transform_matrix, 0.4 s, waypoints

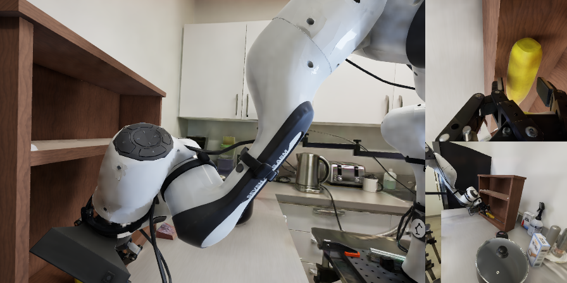R 726 152 80, 48 -41 -77, 87 16 46, 49. Camera 424 530 354, 19 -98 -4, -98 -20 5
matrix: 0.068 0.874 0.482 0.726 0.898 0.157 -0.412 0.152 -0.435 0.460 -0.774 0.080; gripper: 0.049

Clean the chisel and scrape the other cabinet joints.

matrix: 0.069 0.874 0.482 0.732 0.893 0.162 -0.421 0.151 -0.445 0.459 -0.769 0.074
